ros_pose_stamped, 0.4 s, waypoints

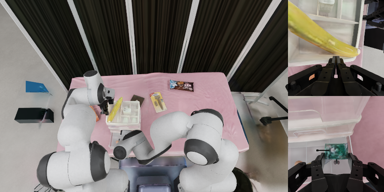R 277 134 101, 49 -8 -87, -15 -99 1, 46. L 409 284 245, -19 -6 -98, -98 -1 19, 2. Camera -99 26 1244, 53 1 -85, -1 -100 -2
right_pose: {position: {x: 0.2765, y: 0.1344, z: 0.1006}, orientation: {x: 0.964, y: -0.071, z: 0.253, w: 0.025}}
right_gripper: {position: 0.0457}
left_pose: {position: {x: 0.4086, y: 0.2844, z: 0.2449}, orientation: {x: 0.709, y: -0.698, z: -0.045, w: 0.090}}
left_gripper: {position: 0.0016}

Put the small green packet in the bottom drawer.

right_pose: {position: {x: 0.2752, y: 0.1748, z: 0.1007}, orientation: {x: 0.963, y: -0.068, z: 0.261, w: 0.018}}
right_gripper: {position: 0.0057}
left_pose: {position: {x: 0.4049, y: 0.2840, z: 0.2389}, orientation: {x: 0.707, y: -0.698, z: -0.050, w: 0.099}}
left_gripper: {position: 0.0005}
